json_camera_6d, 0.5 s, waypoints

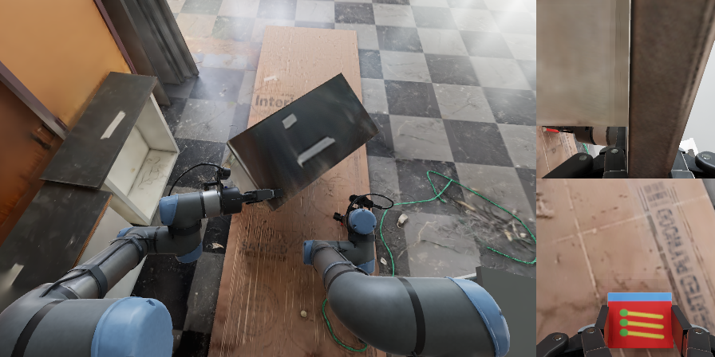R 331 180 1109, 15 16 98, 92 33 -20, 53. L 27 44 789, 94 -13 30, 28 -16 -95, 23. Camera 1091, 0 -50 -87
{"right": {"position": [0.331, 0.180, 1.109], "rotation": [0.357, -0.929, 0.101, 0.922, 0.333, -0.195], "gripper": 0.053}, "left": {"position": [0.027, 0.044, 0.789], "rotation": [-0.174, -0.978, 0.112, 0.279, -0.158, -0.947], "gripper": 0.023}}

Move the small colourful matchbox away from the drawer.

{"right": {"position": [0.308, 0.179, 1.061], "rotation": [0.357, -0.929, 0.101, 0.922, 0.333, -0.195], "gripper": 0.012}, "left": {"position": [0.027, 0.044, 0.789], "rotation": [-0.174, -0.979, 0.111, 0.279, -0.157, -0.947], "gripper": 0.000}}
